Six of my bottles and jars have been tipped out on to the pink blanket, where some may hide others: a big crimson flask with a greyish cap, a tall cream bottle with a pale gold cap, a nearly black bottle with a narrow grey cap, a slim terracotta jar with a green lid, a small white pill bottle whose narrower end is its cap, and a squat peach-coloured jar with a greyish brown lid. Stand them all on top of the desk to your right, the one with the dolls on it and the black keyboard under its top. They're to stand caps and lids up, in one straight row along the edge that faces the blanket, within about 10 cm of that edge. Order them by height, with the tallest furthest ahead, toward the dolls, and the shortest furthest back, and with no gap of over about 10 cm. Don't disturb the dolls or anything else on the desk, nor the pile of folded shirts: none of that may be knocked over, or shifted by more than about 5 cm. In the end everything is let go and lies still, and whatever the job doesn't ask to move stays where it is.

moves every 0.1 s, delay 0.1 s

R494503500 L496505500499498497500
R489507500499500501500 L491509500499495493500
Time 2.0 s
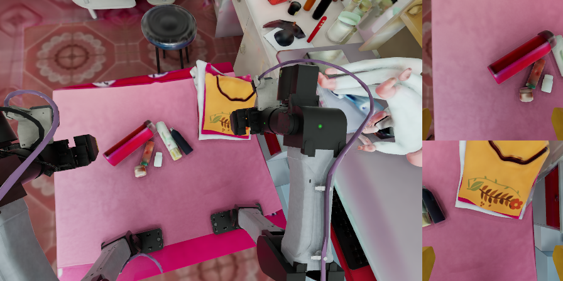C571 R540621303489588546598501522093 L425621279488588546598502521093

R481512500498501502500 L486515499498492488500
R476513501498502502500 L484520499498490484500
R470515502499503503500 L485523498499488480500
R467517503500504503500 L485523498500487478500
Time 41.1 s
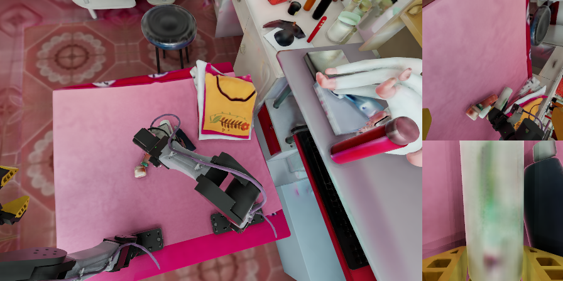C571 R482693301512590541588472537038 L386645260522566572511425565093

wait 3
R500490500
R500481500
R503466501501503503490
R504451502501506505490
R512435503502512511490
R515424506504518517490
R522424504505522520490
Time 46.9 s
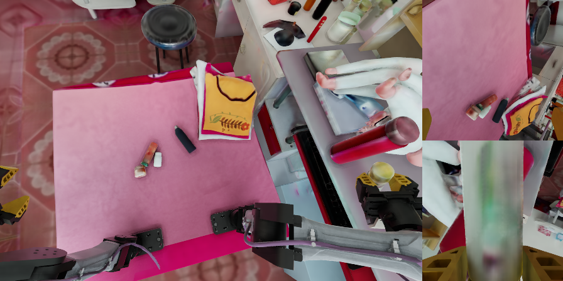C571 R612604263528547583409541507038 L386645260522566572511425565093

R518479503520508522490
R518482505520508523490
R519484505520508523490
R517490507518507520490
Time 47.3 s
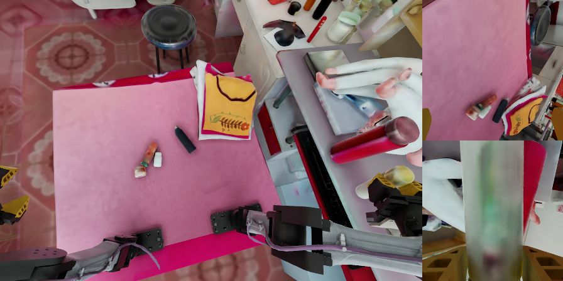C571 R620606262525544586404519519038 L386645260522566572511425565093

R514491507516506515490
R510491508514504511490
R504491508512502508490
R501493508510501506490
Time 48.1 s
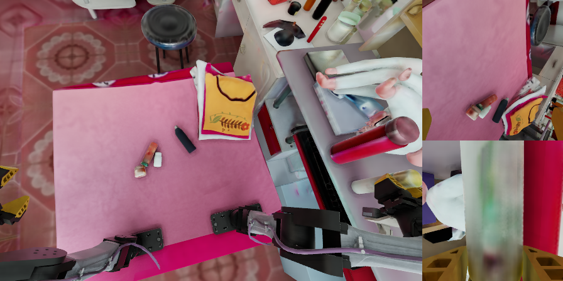C571 R627610262526535590404501528038 L386645260522566572511425565093

R492499506503499502490
R492502505502499503490
R492504505501499503490
R492504504501499504490
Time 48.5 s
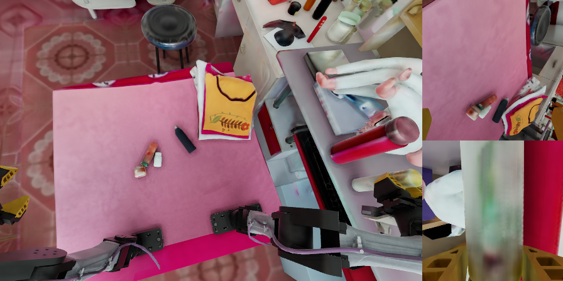C571 R627610263526533591404502527038 L386645260522566572511425565093

R492504504500500504490
R493504504499500505490
R493504503499500505490
R493504503499500505490
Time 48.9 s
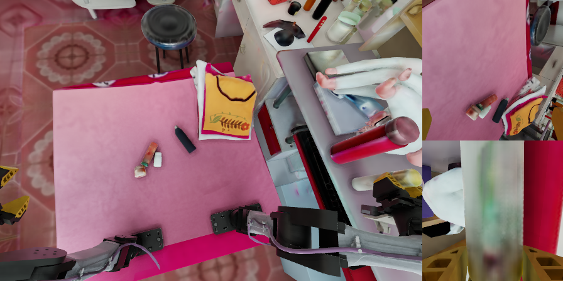C571 R627610263527532591404503527038 L386645260522566572511425565093

R493504503499500505490
R493504503499500505490
R493504503499500505490
R497502502500500503514
R500500500500500500500
R500500500500500500532
R500495501501500499520
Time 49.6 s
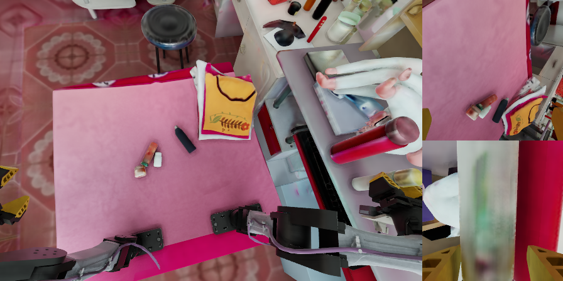C571 R627611263527534590404502528059 L386645260522566572511425565093

R499493501502499498511
R499493501
R499492502
R499492501
R497490495502501499500
R496488489502502499500
R491484482502504498500
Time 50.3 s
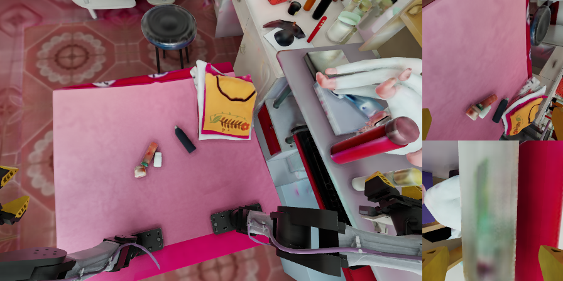C571 R627612262527535590404502528069 L386645260522566572511425565093

R486481476502506497500
R472485481501504492500
R458486489500501487500
R457486499500499486500
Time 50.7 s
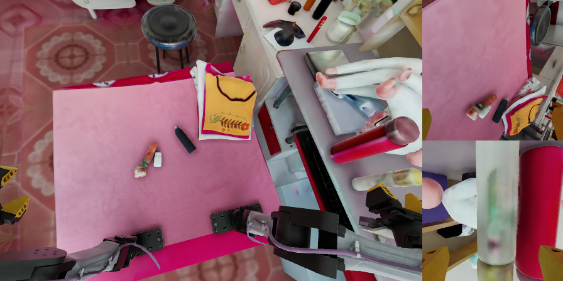C571 R623611254534535587406506535069 L386645260522566572511425565093

R455491509499496485500
R457498515499493484500
R455504517498492483500
R456505522498489483496
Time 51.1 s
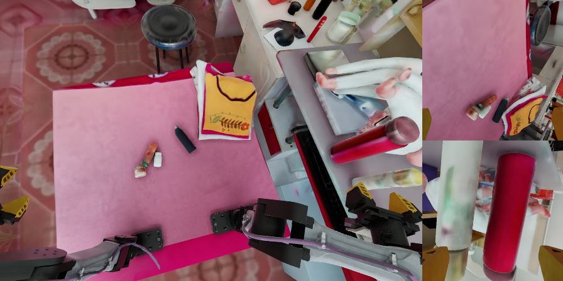C571 R610613256535535587407519530069 L386645260522566572511425565093

R457505525498486482500
R461505526499486484500
R462507527499484485494
R462507529499482485494
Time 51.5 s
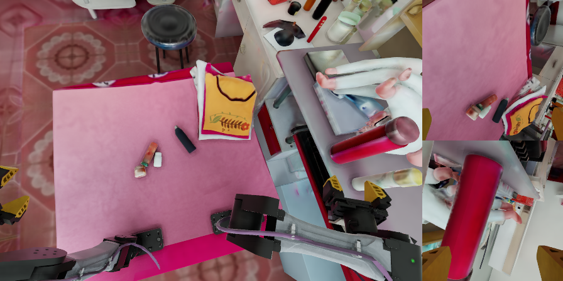C571 R599617263528535590407531517064 L386645260522566572511425565093

R469504525499484485500
R469504524499482486494
R469505524499481485494
R475504520500484487500
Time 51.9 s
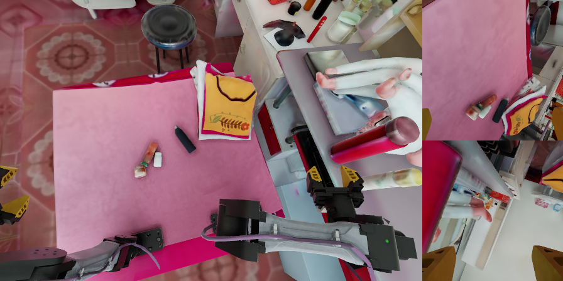C571 R587621273511535593409541495055 L386645260522566572511425565093

R472506520499483487500
R470506521499481487500
R476504516499485489500
R475506515499484489500
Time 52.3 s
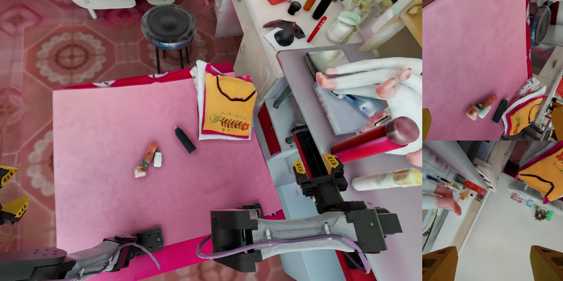C571 R578623280495535594414546478055 L386645260522566572511425565093

R473508515498482488500
R464510519498477487500
R462510518499476486500
R463510516499476486500
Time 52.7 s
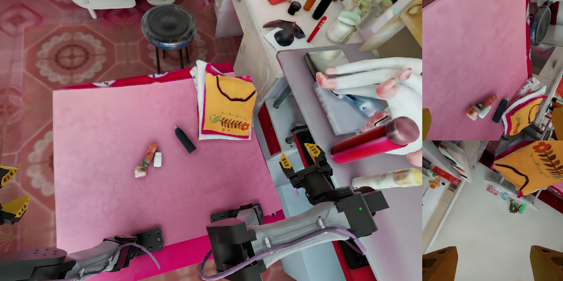C571 R568626285477537590424550460055 L386645260522566572511425565093

R465509515500476486500
R465509514500476486500
R466510512500476487500
R466511511501476487500
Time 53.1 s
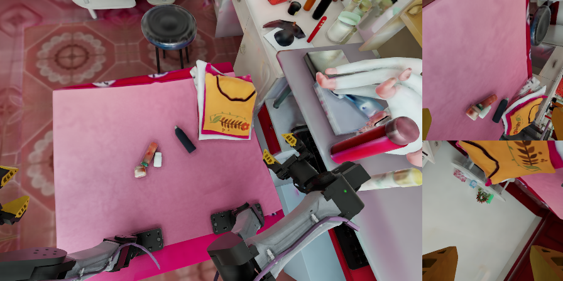C571 R555629290456541580443556440055 L386645260522566572511425565093

R467511511501477487500
R466512510502477487500
R467511510502477487500
R467512509502477487500
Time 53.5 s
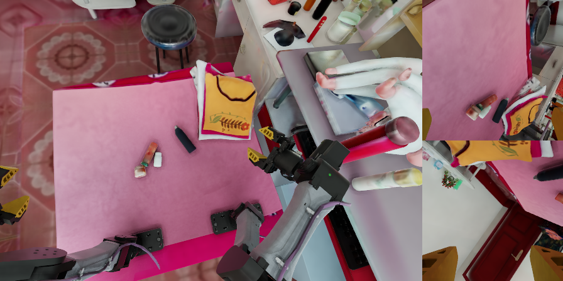C571 R541632293439546564467559426055 L386645260522566572511425565093

R468512509503477487500
R467510509505477486500
R467509510506477486500
R466509511507477485500
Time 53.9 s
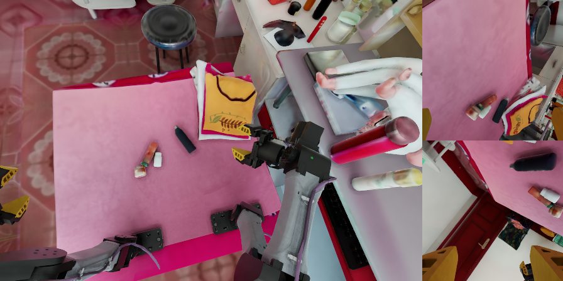C571 R526638294427554542498559419055 L386645260522566572511425565093

R466509513509478485500
R466507515511479484500
R467505518513479484500
R480500518513486487500
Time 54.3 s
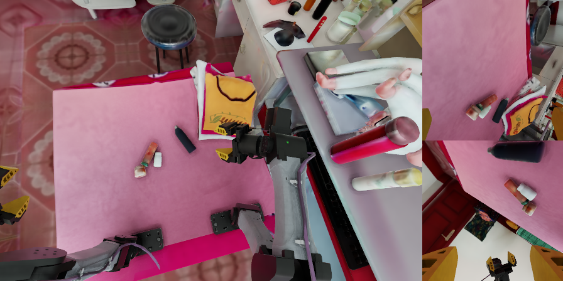C571 R514643294425561524523559422055 L386645260522566572511425565093

R480501520513487487500
R476504520514486486500
R480501519513488488500
R479503520514487487500
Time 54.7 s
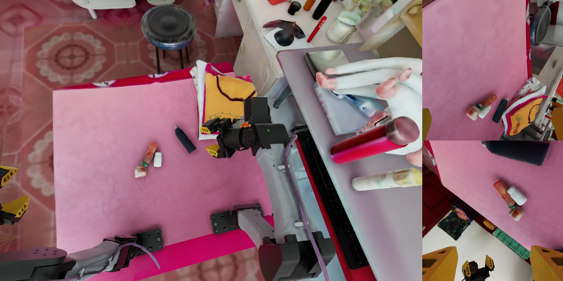C571 R505648296429569514542558430055 L386645260522566572511425565093

R478505523515486485500
R473508525517483483500
R472511525517481482500
R478512526517482481500
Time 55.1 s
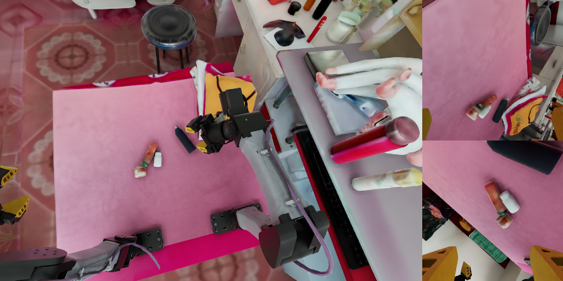C571 R496653299437578507561555443055 L386645260522566572511425565093

R481511527518482480500
R483511525518482480500
R486512523517481480500
R489512521515481480500
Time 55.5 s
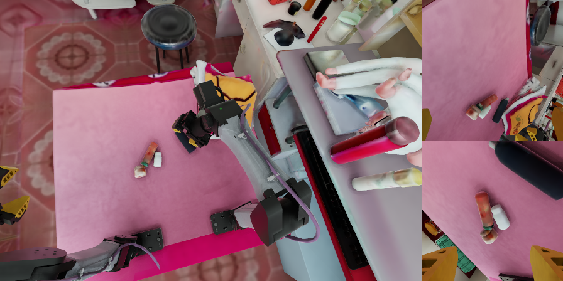C571 R489659303451587504580547463055 L386645260522566572511425565093

R492512520514481479500
R495512517512480479500
R498512514511479478500
R500512512510479478500
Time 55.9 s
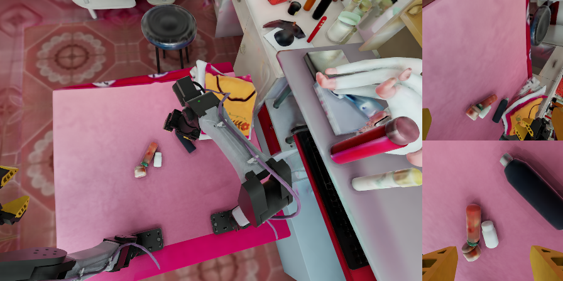C571 R484666308468595504594533487055 L386645260522566572511425565093

R502511511509479477500
R503510510508478477500
R505509510507478477500
R507508509506477477500
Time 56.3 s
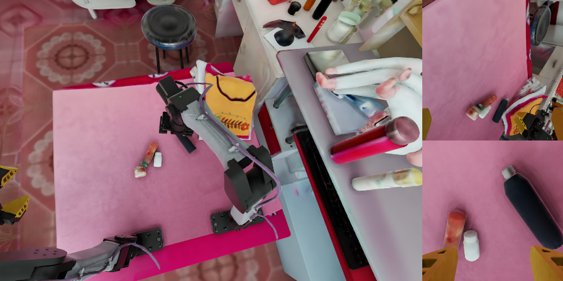C571 R482670310483598504598517506055 L386645260522566572511425565093

R508508508505477477500
R509507508504476477500
R509505507503477478500
R510502506503482482500
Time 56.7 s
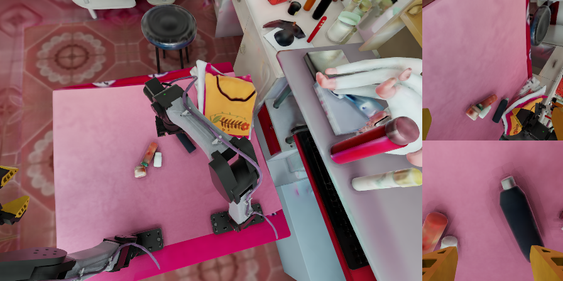C571 R481674311500600505596499528055 L386645260522566572511425565093

R511501505502482482500
R511500505502481481500
R509501506501480481500
R509501505500481481500
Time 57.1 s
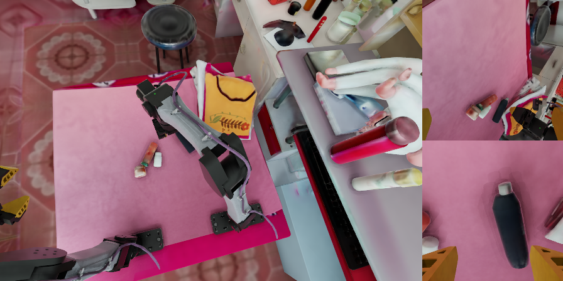C571 R482676312512599506589487543055 L386645260522566572511425565093

R511499504500483482500
R511497504500486484500
R511496503501490487500
R510495503501493490500
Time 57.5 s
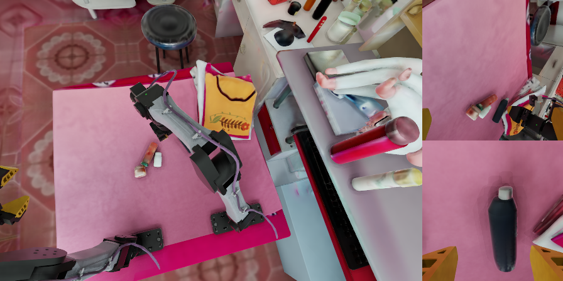C571 R482677313521597507581478555055 L386645260522566572511425565093

R509495503501495493500
R508495503501497494500
R507495503501497494500
R506495503501498494500
